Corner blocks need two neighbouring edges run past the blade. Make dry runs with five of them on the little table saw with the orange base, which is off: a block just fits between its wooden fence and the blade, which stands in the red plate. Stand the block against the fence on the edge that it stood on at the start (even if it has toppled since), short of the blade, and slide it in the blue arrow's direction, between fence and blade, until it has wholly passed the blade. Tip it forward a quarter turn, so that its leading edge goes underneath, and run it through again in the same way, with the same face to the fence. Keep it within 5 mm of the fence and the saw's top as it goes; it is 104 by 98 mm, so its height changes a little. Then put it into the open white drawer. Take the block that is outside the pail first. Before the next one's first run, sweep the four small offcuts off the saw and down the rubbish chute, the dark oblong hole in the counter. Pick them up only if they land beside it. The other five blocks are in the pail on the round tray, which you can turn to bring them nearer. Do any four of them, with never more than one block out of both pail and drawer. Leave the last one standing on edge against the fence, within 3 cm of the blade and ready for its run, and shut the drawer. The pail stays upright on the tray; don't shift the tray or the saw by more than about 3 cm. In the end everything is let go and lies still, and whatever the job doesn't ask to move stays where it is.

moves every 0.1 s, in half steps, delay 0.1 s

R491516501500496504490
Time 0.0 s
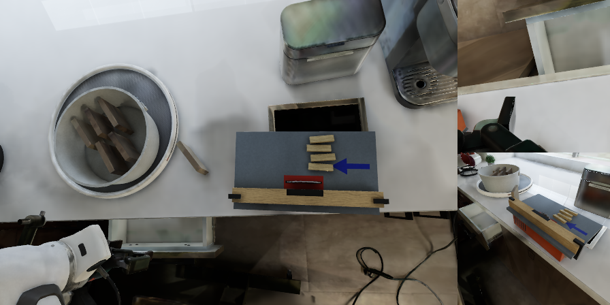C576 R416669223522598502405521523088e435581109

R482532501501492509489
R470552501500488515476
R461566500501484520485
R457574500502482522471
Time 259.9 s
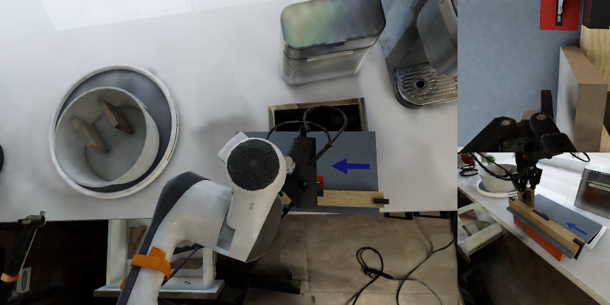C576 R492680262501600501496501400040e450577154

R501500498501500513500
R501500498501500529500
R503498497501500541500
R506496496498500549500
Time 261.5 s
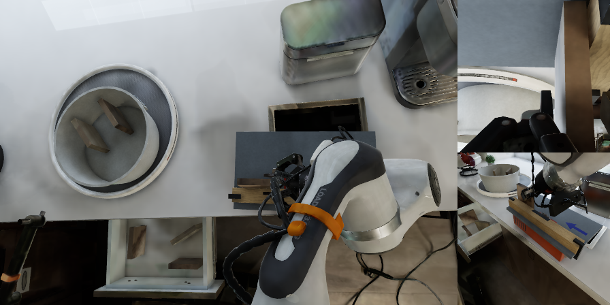C576 R492680261421562506493501400040e471589175

R503490503497494512500
R497484503497494507500
R496480500498494506460
R496482499498494506460
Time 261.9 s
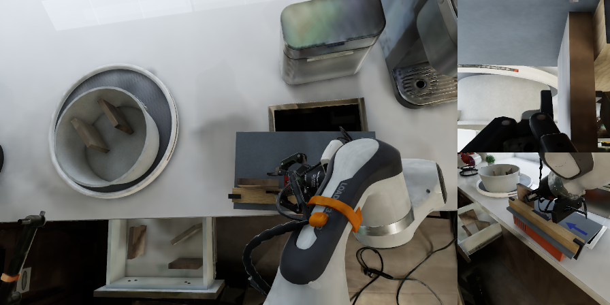C576 R492680261419559506494501400037e475592177

R498490499497496503463
R501498498497498503472
R503502497496500500481
R503504497496500500483
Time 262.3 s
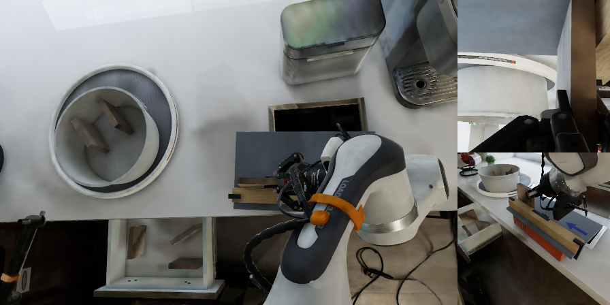C576 R492679262418557504496501400017e475593178

R501504496496502499483
R501504496496502499483
R501504496
R501504496
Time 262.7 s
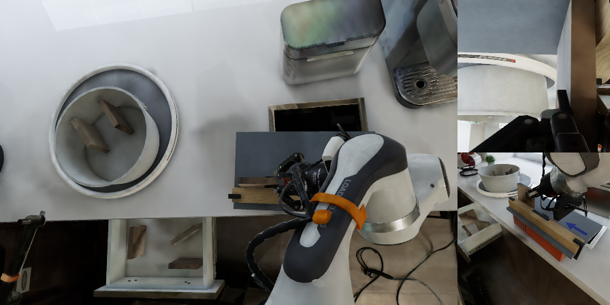C576 R492679262418557504495500400017e475593178

R501504496
R501504496
R501504496
R501504496
R501504496
R501504496
R501504496
R501504496
R501504498
R501504498
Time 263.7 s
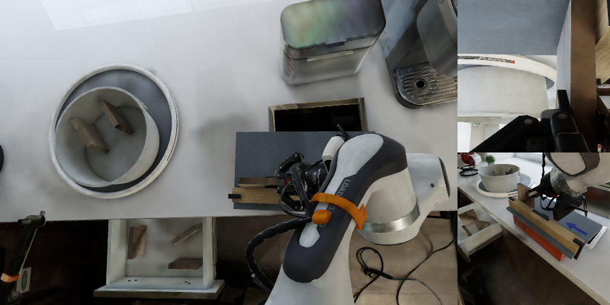C576 R492679261418557504495500400017e475593178

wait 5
R502486501501500492490
R503470503502500484490
R507442509505500472490
R507416514507502462490
R510406519507502455490
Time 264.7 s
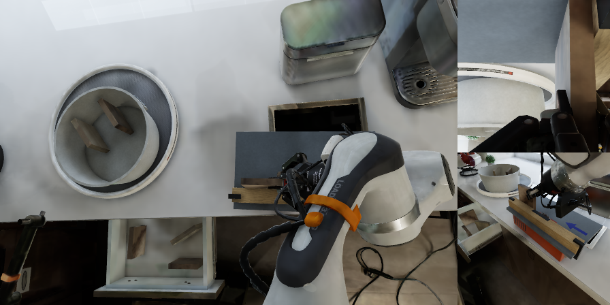C576 R496676261425567502496499400017e472591175

R511406520506502453490
R520420519505500450490
R527436519504500452490
R538452518503500454490
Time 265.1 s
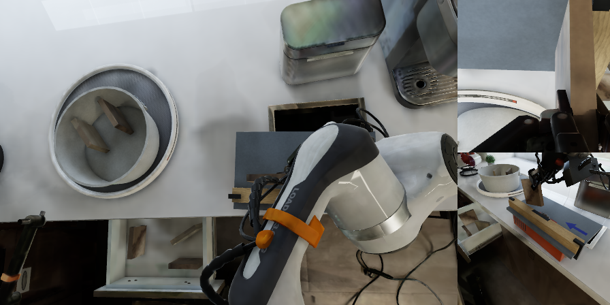C576 R501667263444583502497500400017e467586170

R546460519503502454490
R554466515503502454490
R559468515503500454490
R559472513503500454490
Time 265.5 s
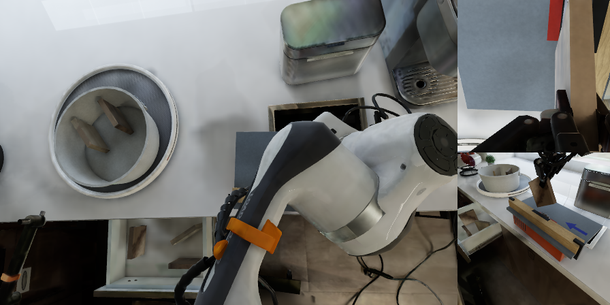C576 R513662264472596501497500400017e462583167

R562478512503500454490
R561486509503500454490
R560492507503500454490
R556500505503500456490
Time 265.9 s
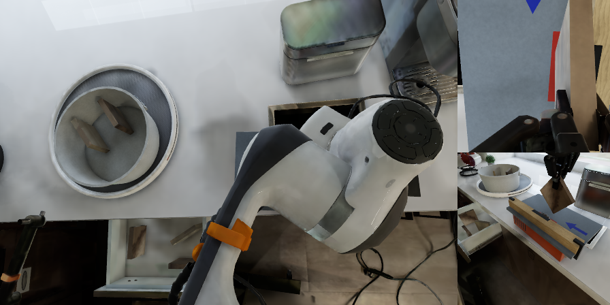C576 R525661265496600500498500400017e461582166

R554504505503502456490
R551510503503502456490
R546514503505500455490
R538522502505500455490
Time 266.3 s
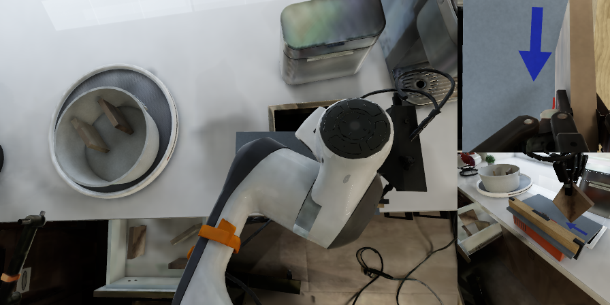C576 R537663266523597499499499400017e459582166

R530526501503500454490
R522534500503502456490
R514540502504502458490
R507546494506502470490
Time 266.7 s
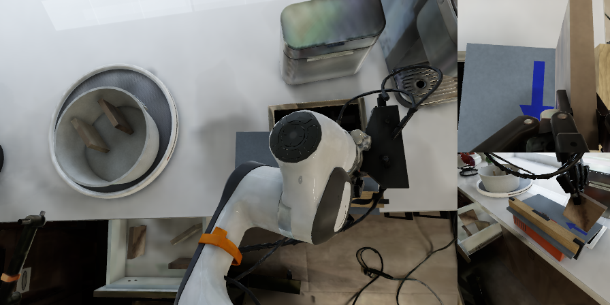C576 R544669267548587498500498400017e458582166

R500546489505500483490
R499538487505502493490
R497524481
R493512480
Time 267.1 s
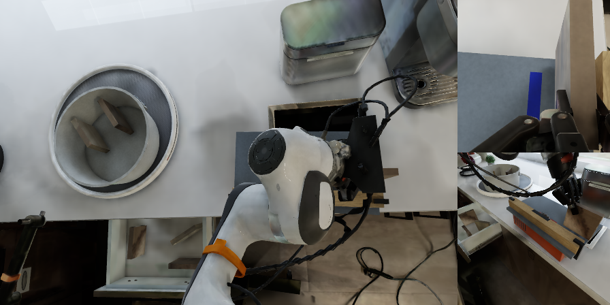C576 R546676265558581499501498400017e458582166

R491506479
R489502478
R488496482
R486492481
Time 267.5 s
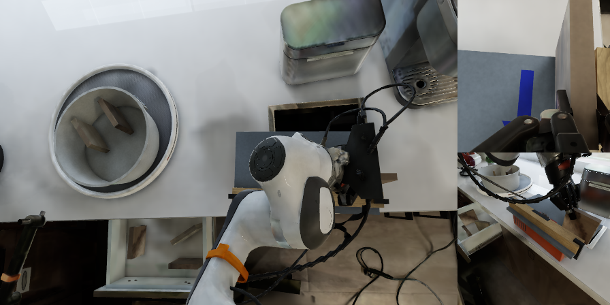C576 R546679263558581499501498400017e458581166

R485494479
R484496476
R485496479
R488494482
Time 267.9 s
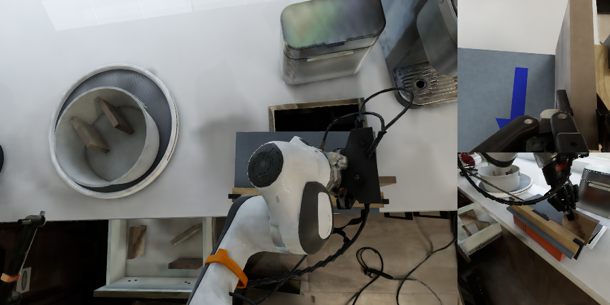C576 R545679261559581499501498400017e458581164

R488494487
R489494489
R490494492
R490494492
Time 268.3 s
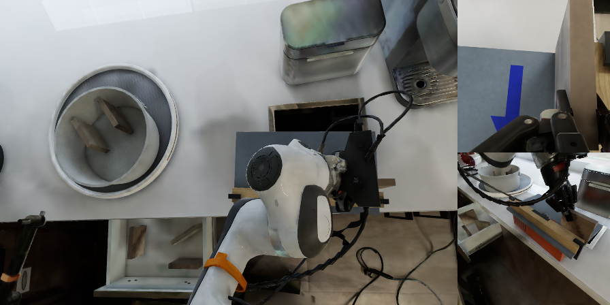C576 R545680260559581499501499400017e457580163

R491494494
R493494497
R494494500
R495498502
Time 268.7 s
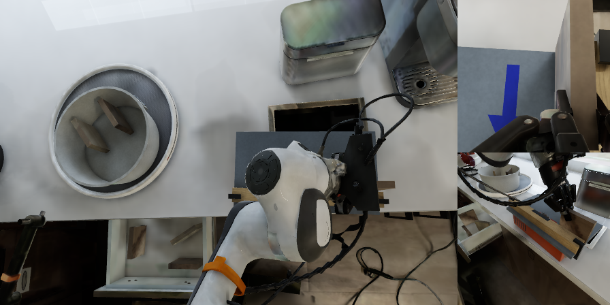C576 R544679259558581500499500400017e457580162

hold
hold
hold
hold
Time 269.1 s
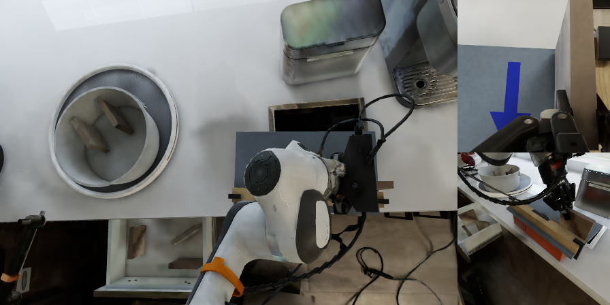C576 R543678259558582500499501400017e457580162

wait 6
R496502500
R490502498
R484502498
R480502496
R478502495
R479500494
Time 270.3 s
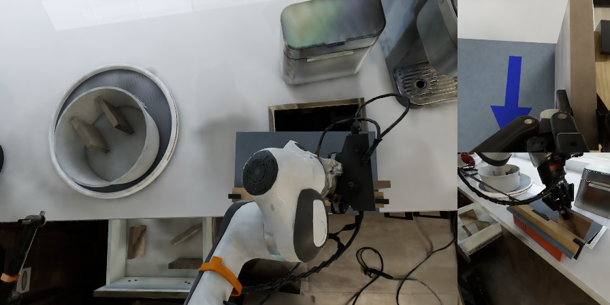C576 R542679259557582500500500400017e456580162

R484498491
R487496490
R489496491
R489496489
